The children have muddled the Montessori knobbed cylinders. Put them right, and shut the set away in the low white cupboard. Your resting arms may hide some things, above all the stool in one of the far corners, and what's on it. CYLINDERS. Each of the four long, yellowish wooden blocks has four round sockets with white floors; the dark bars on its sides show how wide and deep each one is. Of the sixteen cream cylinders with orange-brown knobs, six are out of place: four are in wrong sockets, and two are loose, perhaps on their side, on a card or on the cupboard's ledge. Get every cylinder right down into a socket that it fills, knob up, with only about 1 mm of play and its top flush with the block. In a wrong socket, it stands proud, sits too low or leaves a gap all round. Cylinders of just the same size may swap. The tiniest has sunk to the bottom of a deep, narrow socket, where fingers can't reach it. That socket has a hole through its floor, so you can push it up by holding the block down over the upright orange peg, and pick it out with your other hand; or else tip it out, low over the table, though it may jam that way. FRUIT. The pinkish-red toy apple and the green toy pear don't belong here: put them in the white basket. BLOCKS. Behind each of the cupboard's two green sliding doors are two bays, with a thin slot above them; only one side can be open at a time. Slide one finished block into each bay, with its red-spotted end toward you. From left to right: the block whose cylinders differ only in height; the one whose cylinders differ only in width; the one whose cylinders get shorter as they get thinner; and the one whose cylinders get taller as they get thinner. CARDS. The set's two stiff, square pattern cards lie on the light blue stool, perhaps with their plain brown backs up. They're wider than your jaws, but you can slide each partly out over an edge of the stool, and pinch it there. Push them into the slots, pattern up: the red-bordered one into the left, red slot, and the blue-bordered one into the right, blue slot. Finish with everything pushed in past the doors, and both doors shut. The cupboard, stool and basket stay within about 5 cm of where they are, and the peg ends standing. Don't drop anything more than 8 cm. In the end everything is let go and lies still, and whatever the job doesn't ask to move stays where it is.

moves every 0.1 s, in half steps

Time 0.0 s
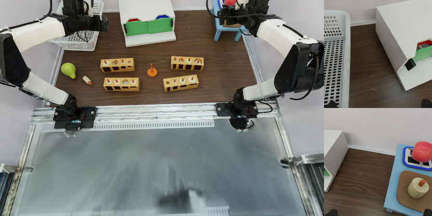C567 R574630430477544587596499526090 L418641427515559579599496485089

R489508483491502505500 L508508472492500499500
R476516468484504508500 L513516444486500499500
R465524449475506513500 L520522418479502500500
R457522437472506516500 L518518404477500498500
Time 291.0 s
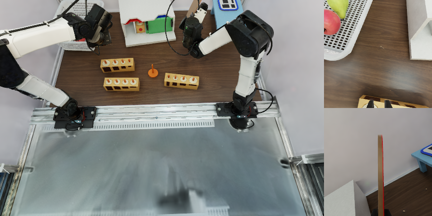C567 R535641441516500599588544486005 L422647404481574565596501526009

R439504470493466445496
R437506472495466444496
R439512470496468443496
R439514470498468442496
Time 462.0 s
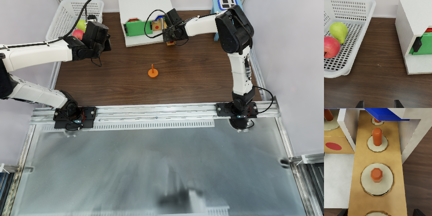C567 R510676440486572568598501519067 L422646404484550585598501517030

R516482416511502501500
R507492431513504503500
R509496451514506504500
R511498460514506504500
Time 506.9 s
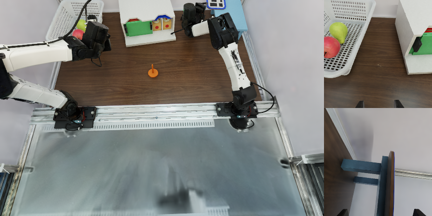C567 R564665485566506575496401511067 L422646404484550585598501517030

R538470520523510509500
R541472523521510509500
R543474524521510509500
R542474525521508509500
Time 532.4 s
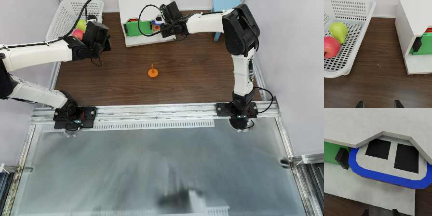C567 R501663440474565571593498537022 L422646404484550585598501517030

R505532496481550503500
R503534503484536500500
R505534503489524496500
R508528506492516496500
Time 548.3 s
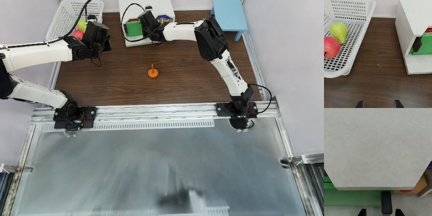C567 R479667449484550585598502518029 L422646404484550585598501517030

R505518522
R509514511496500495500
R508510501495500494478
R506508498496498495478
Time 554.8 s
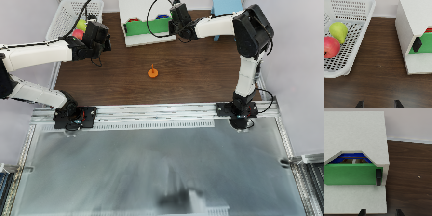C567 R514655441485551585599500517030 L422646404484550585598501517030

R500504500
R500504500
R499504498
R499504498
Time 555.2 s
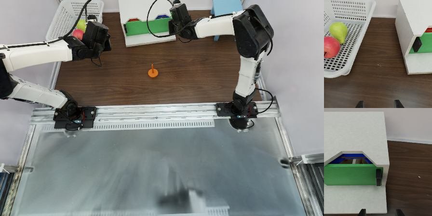C567 R514655441485551585599500517030 L422646404484550585598501517030

R499504498
R500504500
R500504500
R499504498
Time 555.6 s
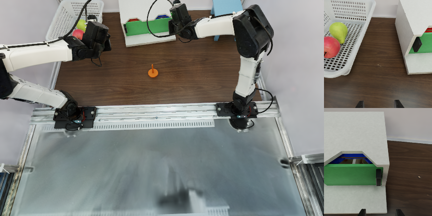C567 R514655441485551585599500517030 L422646404484550585598501517030

R499504498
R499504498
hold
R499504498
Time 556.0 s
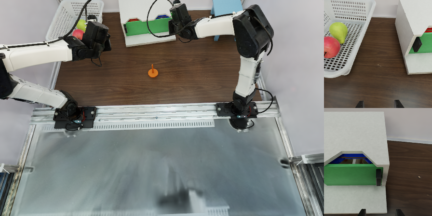C567 R514655441485551585599500517030 L422646404484550585598501517030

done
